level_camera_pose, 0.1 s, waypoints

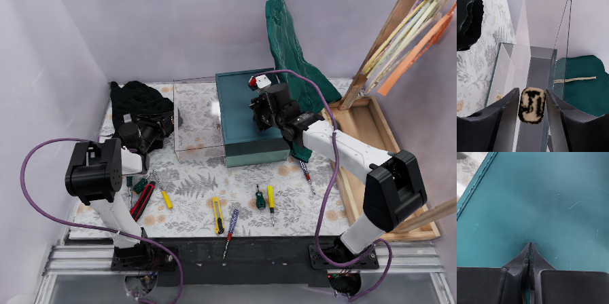R 69 670 542, -44 52 73, 85 -2 53, 0. L -235 729 597, 31 14 94, -1 -99 15, 30. Camera 853, -3 85 52, 100 3 0
R517668385456552573585498553000 L441682399531514594499401515030

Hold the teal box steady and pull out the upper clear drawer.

R519674382458562567584499554000 L441683399532515594498401516052
